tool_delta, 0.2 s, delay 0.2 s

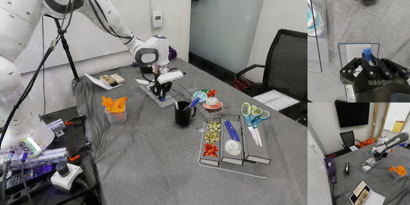R 8 576 871, -1 100 -3, -88 -2 -47, 23. Camera 618, -4 57 82, 100 7 0

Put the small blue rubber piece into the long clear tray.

R497491513502498499478
